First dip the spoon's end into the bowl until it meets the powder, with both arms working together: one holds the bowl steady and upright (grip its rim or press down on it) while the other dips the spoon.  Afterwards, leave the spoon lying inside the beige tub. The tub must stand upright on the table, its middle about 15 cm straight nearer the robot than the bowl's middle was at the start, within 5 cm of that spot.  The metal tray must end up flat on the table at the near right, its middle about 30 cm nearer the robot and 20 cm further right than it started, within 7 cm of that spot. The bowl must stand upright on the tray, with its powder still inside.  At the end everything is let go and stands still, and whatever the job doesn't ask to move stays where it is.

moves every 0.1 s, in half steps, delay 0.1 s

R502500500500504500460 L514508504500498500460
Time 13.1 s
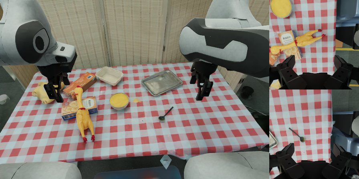C546 R556620361498600497500497400085e560534245 L428616358499600500503500400085e435534239

R504502500500508500460 L527514507500494500460
R506502501500514500460 L555528514500490500460
R510504501500520498462 L578540521498484500460
R510504501500518498478 L572540519498486500473
R512506501500518498487 L576546521496486500480
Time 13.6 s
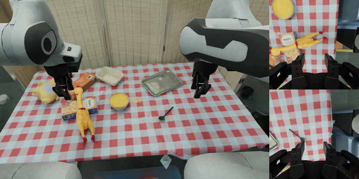C546 R556620361498600497493496400030e559534245 L435618360498600500508501400031e435533241

R512506501500520498500 L580550523498484498494
R512508501500522498500 L590552525498480498500
R510508501500516498500 L570542518498484498500
R508510501500516498500 L572544519496484498500
R508510501500518498500 L576542521498484498500
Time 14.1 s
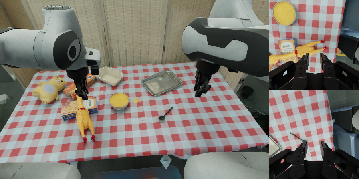C546 R558620361498600497484496401030e558534245 L447625363496600499516500401025e437530248

R510512501500522498500 L588546526498482498500
R508512501500518498500 L572536521498486498500
R508514501500518498500 L578538523496486498500
R506514499500518500500 L582540526496482496500
R508516499502522500500 L591544529496480496500
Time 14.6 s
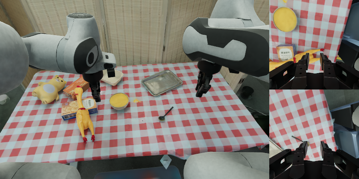C546 R560620361499600497474497403030e557534245 L459631366495600499525500403025e438528256

R506514499502516500500 L574536523496484496500
R504514500502518500500 L578540521496484498500
R504514498500520500500 L584542524496484498500
R504514498500522500500 L594546525496482498500
R504514498500516500500 L576536521496486498500
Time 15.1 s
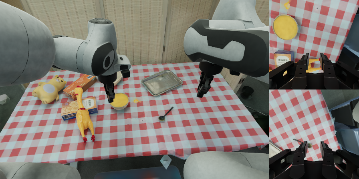C546 R561621361499600497464497407030e556534245 L472638370495600498533500406025e440526267

R504514500500518500500 L576540521496484498500
R504514500502520500500 L578542525498484498500
R506514501502522500500 L585546528498482500500
R504514500500518500500 L568538522498486500500
R504514498500518500500 L570540524498486502500
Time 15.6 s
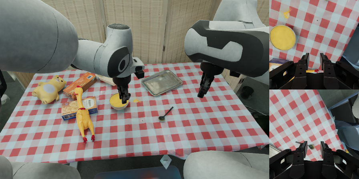C546 R563621361499600498455498411030e554534245 L485644372497600496542498409025e442526278

R504514498500520500500 L573542529498486502500
R506514499502522500500 L583546532500484504500
R504514500502516500500 L568538524500488502500
R504514500502518500500 L574542525498486502500
R504514498500520500500 L575546527498486502500
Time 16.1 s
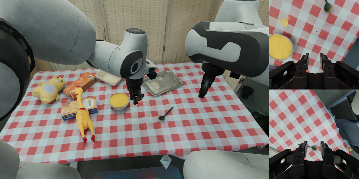C546 R564622362500600498447498415030e553534245 L497650376496600495549498413025e444528291

R506514499500522500500 L583548530500482502500
R504514498500516502500 L570540524500488502500
R506514501502518502500 L574544525500488502500
R506514501502520500500 L575546527500486502500
R506516501502522500500 L585548530500482502500
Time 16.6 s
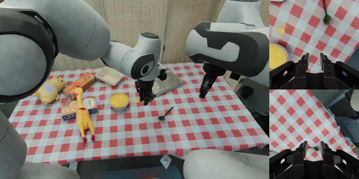C546 R566622362500600499439499421030e552534245 L509656379495600495557498418025e447532304

R504514498500516500500 L568540524500486502500
R504514498500518500500 L571544526498486502500
R506514501500520500500 L571546528500486504500
R506514501502522500500 L579550531500482504500
R504514500502516502500 L561540525500486504500
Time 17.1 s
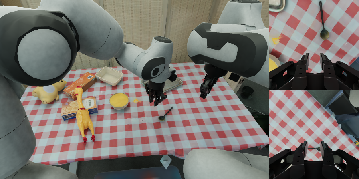C546 R567623362500600499431499427030e551534245 L522662383496600494564498423025e451538315

R504516500500518502500 L564542524497486506500
R504516500500518500500 L558540525497488506500
R504514500500518500500 L557538527499486508500
R504514500500516500500 L554536524499488508500
R502514500500514500500 L538528519499490506500
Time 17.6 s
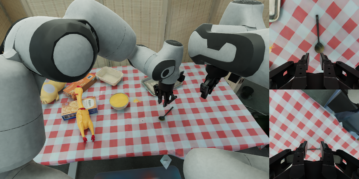C546 R568623361500600499425500434030e549534246 L534668386496600493570497428025e457545323

R504514500500514502500 L532526518499492506500
R502514502502512502500 L524522517501492506500
R502514502502512502500 L520518514501494506500
R502514502500512500500 L519518512501494506500
R502514500500512500500 L517516510501494506500
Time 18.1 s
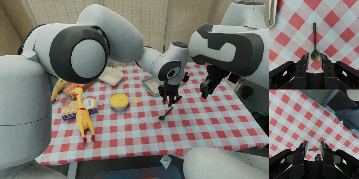C546 R569624362500600500422500438030e549534246 L539671388496600492572497431025e461550327

R502514500500510500500 L517518510501494506500
R502514500500510500500 L517518512501496508500
R502514500500510502500 L515516510501496508500
R500514500500508502500 L509514509501496506500
R500512502500506502500 L505512509501496506500
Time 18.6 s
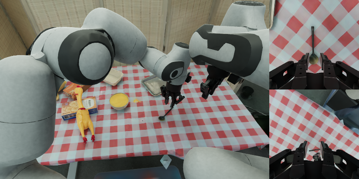C546 R570624361500600500419500441030e548534246 L542672388496600491573497432025e463552328

R498512502 L499510508501498506500
R498512502 L497508506501498506500
R500508502 L497508506501498506500
R500506502 L500506504
L502506502
